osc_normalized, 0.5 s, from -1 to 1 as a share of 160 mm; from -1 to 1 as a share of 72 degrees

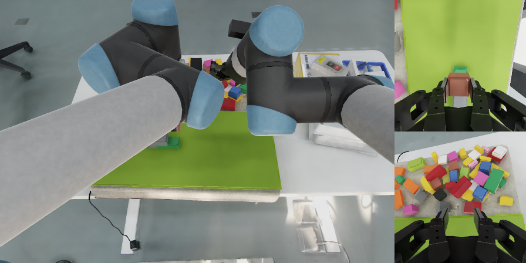R 575 -78 154, 51 15 -84, -5 -98 -21, 39. L 480 70 108, -6 -1 -100, -100 -1 6, 30. Camera 86 -6 625, 57 2 -82, 0 -100 -3

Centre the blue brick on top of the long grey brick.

[0.331, -0.145, -0.220, -0.013, 0.317, -0.272, 0.08, -0.029, 0.010, -0.178, -0.001, -0.010, -0.010, 1.00]
